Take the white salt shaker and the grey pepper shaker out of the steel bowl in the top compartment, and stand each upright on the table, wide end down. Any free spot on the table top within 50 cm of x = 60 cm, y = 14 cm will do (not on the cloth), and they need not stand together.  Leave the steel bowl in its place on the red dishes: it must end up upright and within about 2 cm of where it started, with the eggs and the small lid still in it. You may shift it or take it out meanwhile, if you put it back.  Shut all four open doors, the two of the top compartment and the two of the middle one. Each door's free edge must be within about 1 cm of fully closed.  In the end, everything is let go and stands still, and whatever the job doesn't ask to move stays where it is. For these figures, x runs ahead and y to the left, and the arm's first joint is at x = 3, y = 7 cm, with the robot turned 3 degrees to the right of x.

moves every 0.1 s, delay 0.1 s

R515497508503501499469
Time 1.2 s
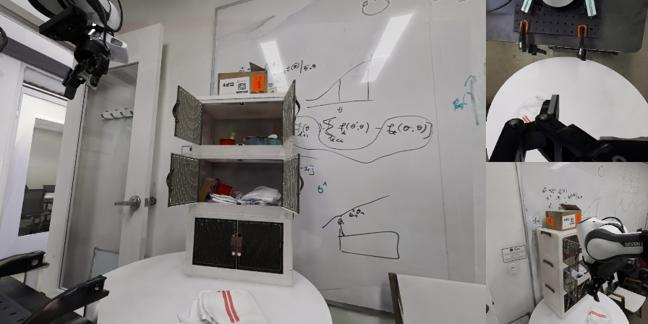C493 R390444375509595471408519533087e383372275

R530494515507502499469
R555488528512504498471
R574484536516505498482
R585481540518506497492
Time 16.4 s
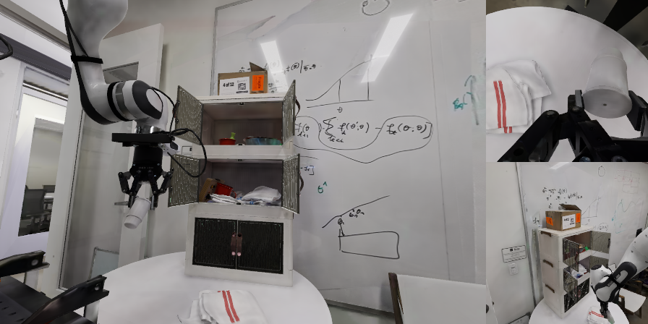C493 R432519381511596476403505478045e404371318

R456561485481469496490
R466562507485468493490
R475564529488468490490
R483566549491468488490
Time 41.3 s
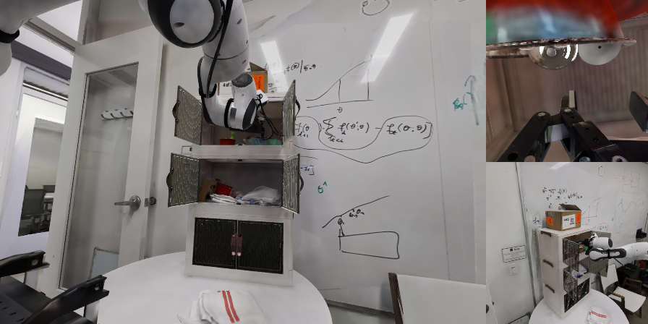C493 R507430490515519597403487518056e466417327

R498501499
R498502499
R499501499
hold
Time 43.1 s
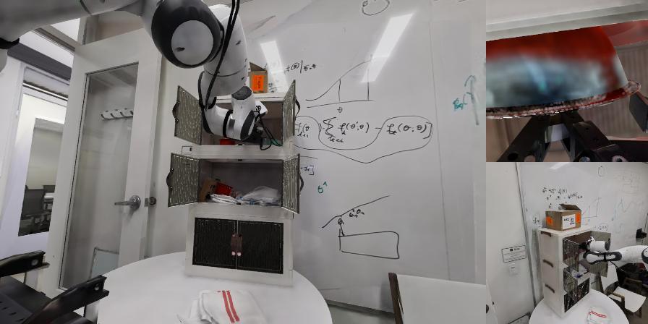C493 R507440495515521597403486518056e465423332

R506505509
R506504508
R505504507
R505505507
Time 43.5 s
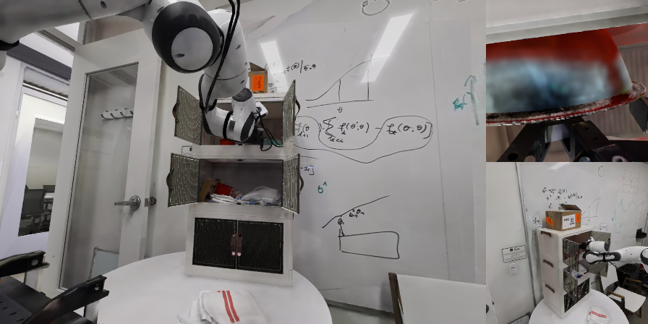C493 R507440496515521597403486518056e465425334

R503506507
R502507506
R501505504
R501503501
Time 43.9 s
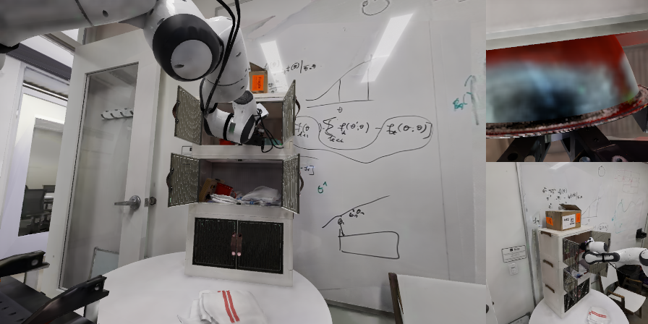C493 R508441498515519597403486518056e465427335

hold
hold
R498499499
R498499499
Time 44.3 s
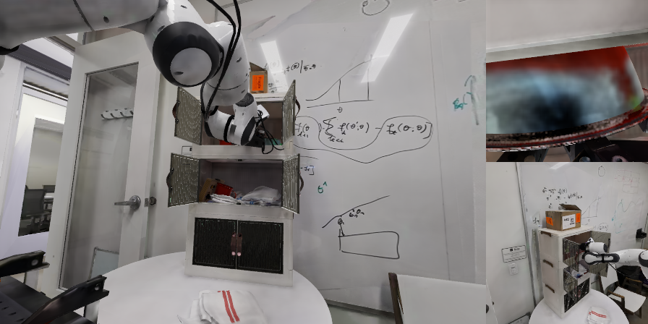C493 R509442499515519597403486518056e465429336

R498499498
R499499498
R499499498
R499499498
R499500498
R499500498
R499500498499500500460
R499500498499500500460
R499500498499500500460
R499500498499500501460
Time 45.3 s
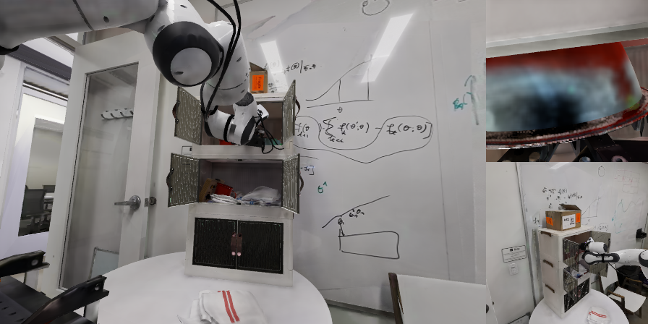C493 R509442499515519597403486518044e465429336

R500501498500500501461
R500501499500500501461
R500501499500501501461
hold
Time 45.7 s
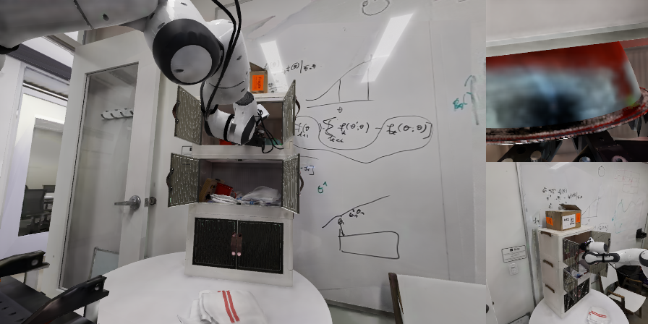C493 R508442498515519597402487517039e466428335

hold
hold
hold
R500491499
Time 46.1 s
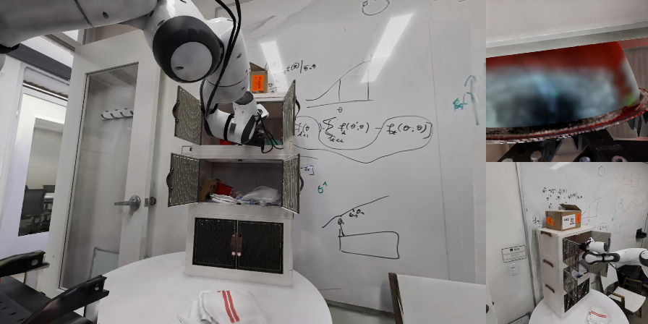C493 R508442498515520597403486518039e465427335

R500483497
R499469489499499500490
R497458481497498501490
R494456462488497500490
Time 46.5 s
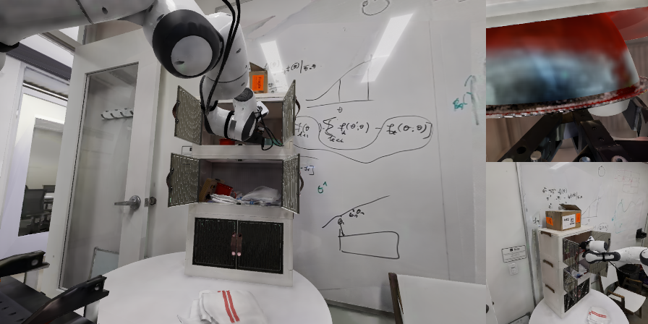C493 R508437497515520597403486518039e465424333

R491458445480497499490
R488472432473500495490
R485486425468503492490
R484498435471504492490
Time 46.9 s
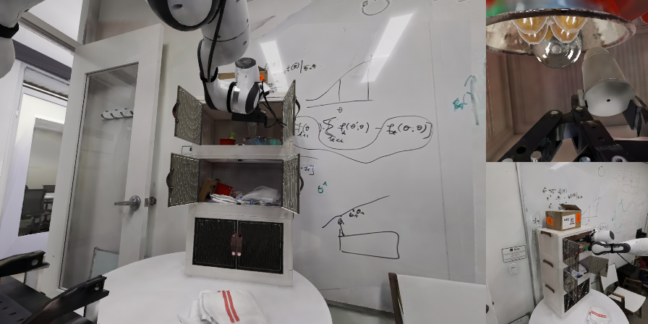C493 R509426487514531594402489518039e465412322

R485503446475504493490
R487501467485502495490
R489497483492500497490
R490493495497499498490
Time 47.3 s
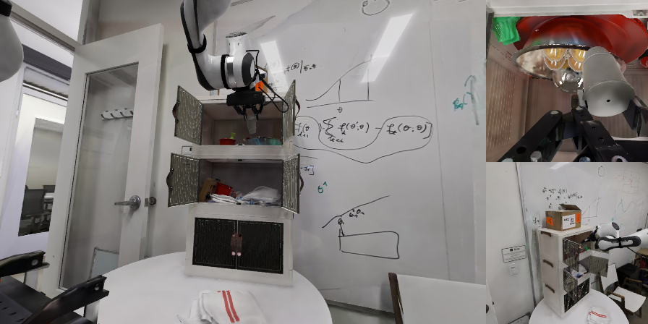C493 R507428468521554581403502524039e455394310

R491489501
R493486503
R494484504
R495484503
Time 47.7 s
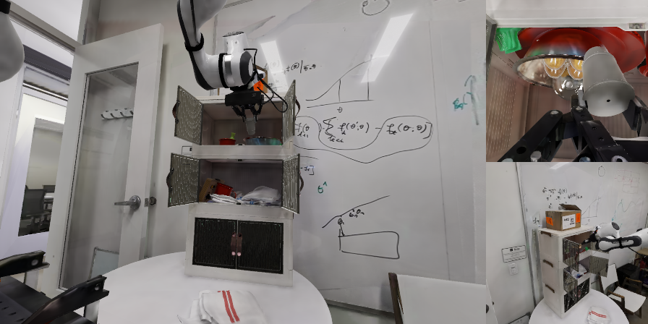C493 R505429467522556580403503524039e453392309

R497487503
R499491502
R502495501
R502498501
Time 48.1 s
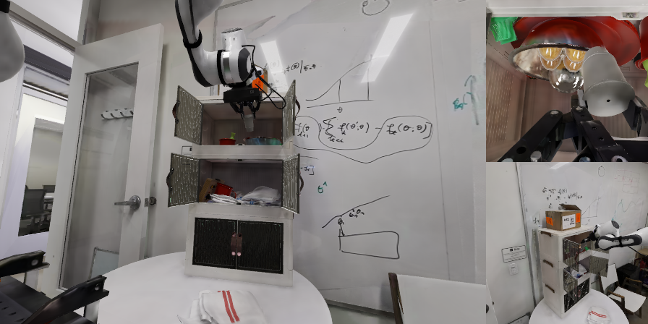C493 R504426468521555580403503524039e453391309

R502500501
hold
hold
hold
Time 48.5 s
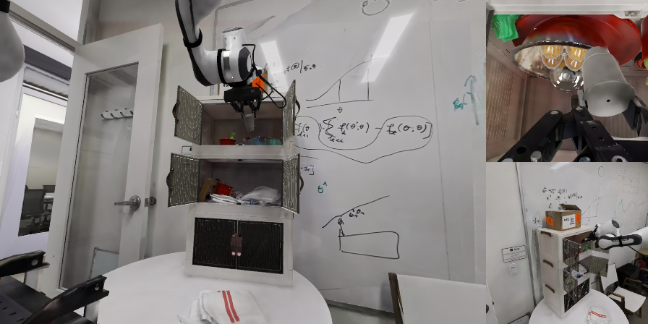C493 R504425468522555580403504523039e453391309

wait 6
R493513490496500502490
R486524480491501504490
R473542462483502506490
R463554447478503507490
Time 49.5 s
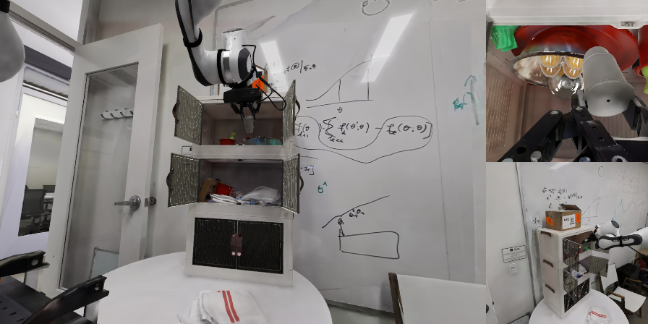C493 R504428467520558579403502523039e453391308

R458562436473504507490
R456567430471505506490
R456570428469506505490
R457571427469507505490
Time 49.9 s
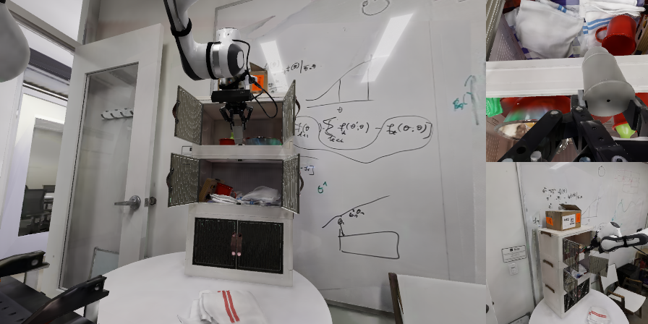C493 R491446451512578562402497522039e448386301

R459570428469508504490
R460569429470508504490
R460568431470507503490
R460567434471505502490
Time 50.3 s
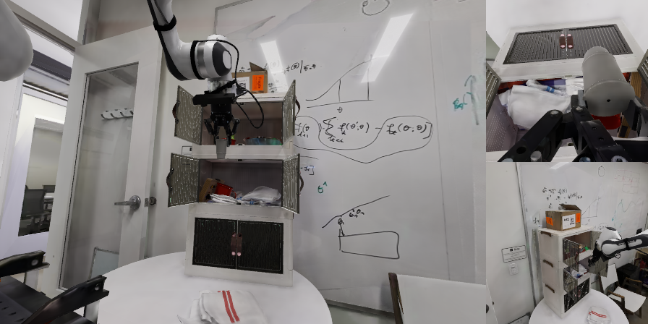C493 R477466432505593536403496525039e441381298

R456566440474498499490
R453565446476492497490
R449566452478485495490
R447566456480480494490
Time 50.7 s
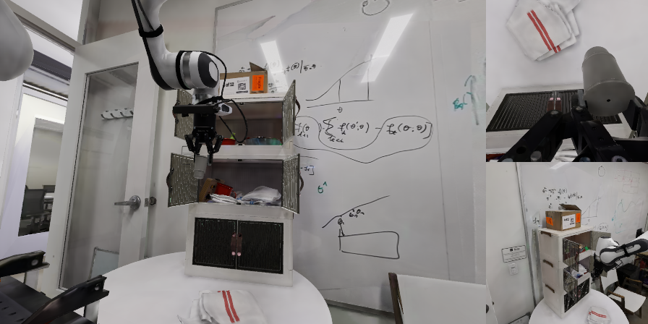C493 R465483417500599514403497523039e437379299

R449567458481477492490
R451566458481476492490
R452565459481475492490
R452564460482475492490
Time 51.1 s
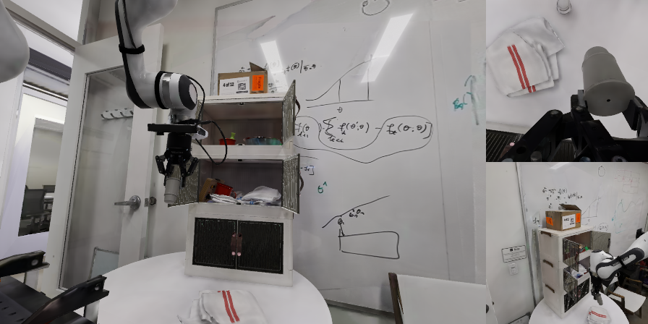C493 R443506404499600491400499499039e436379308

R452563461483474493490
R450564462483474494490
R450568470483474494490
R450572479484473494490
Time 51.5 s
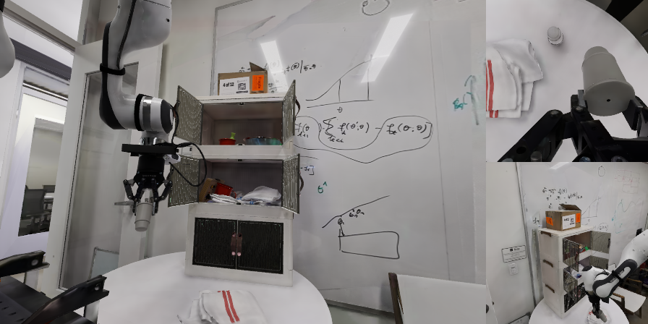C493 R428524392510596473404502471040e436383322

R459575500485471492490
R468576519487470490490
R477577536488470489490
R481578544489469488490
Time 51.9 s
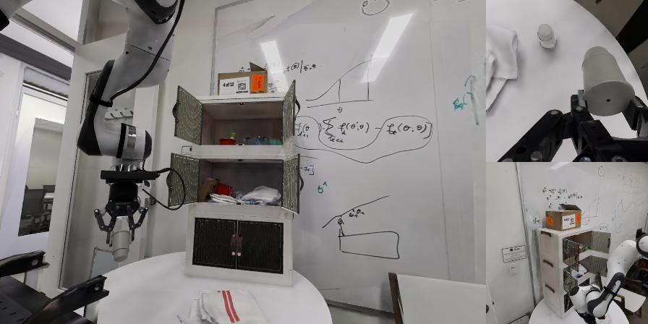C493 R416544389527589464418502442040e437397343

R483580547490469487490
R484580547490468488490
R483582547489467487490
R482583546489467487490
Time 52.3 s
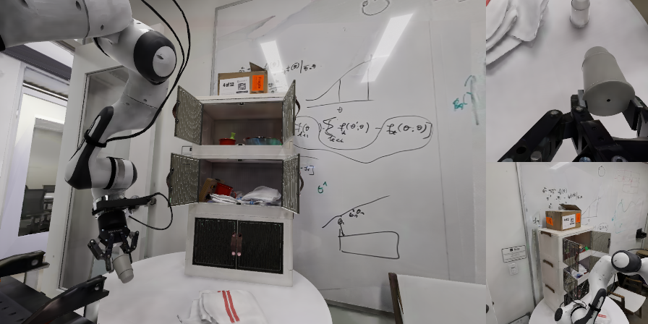C493 R412564401549580467441503419040e428419365

R480582538491471487490
R478582531493476487490
R483568520496483490490
R488554514498490494490
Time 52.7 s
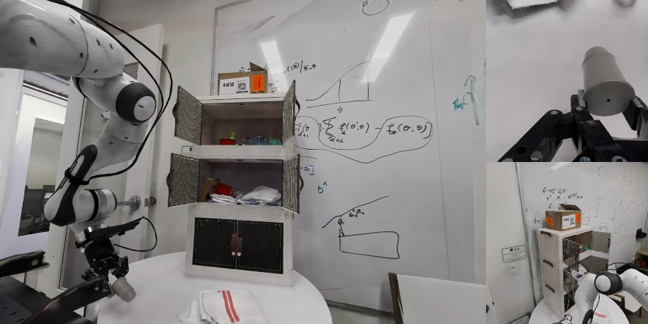C493 R406585410567570475466499406040e412441376

R495538510500494497490
R500527509501497499490
R502516508
R501510506
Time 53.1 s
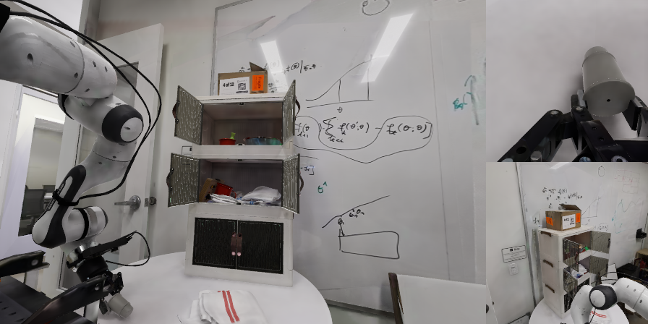C493 R404596412571567478471498404040e404453378

R498507504
R497506502
R496506500502498500535
R496506499501498500535
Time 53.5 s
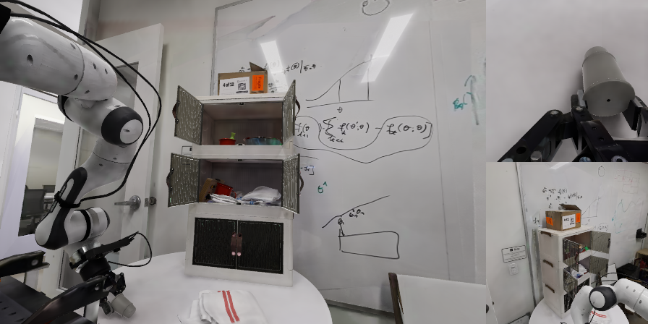C493 R405597413571567478472499404040e404455378

R496504499501499500535
R496503500501500500527
R497501501502501500517
R498500501502501500508
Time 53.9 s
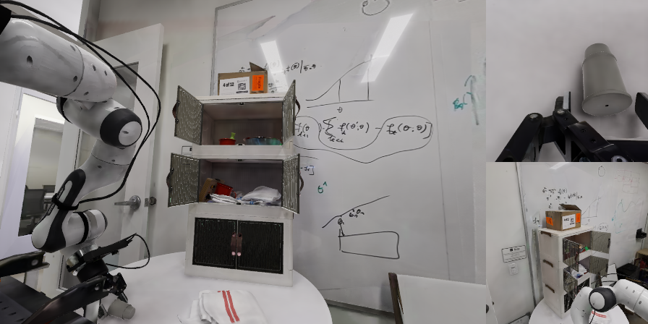C493 R404598413572566479474499404066e404456378

hold
hold
hold
hold
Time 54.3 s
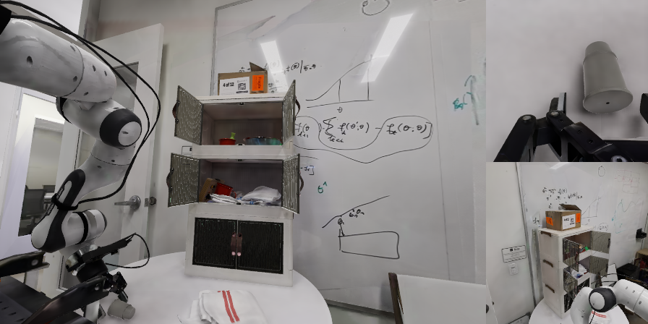C493 R404598413572566480473500404074e404456378

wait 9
R500493499501500506500
R500486499502500512500
R502478499505500520500
R505468499507500526500
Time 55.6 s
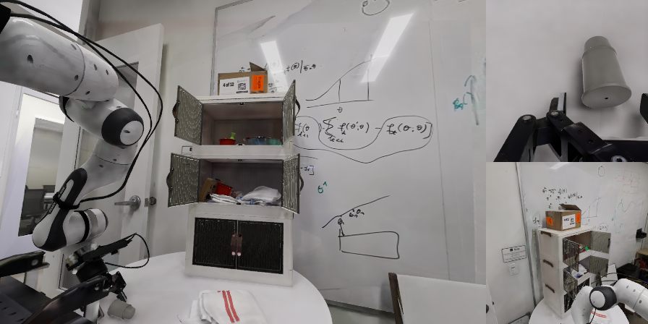C493 R402599413569569480473500404074e405455378

R510468496508499530500
R513471492508499531500
R514478488508498531500
R512484486507497531500
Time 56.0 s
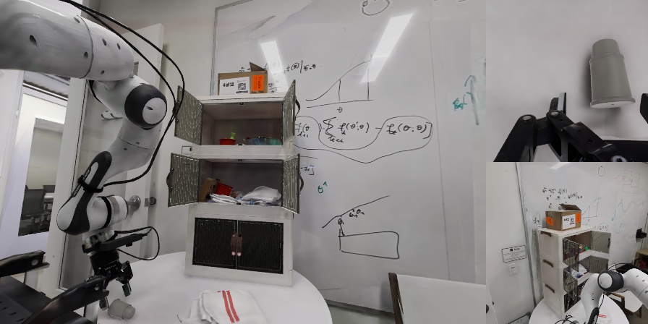C493 R404594416544589488471501404074e425442372

R509487487507497531500
R508488490508497530500
R508489493508497530500
R508489495509497530500
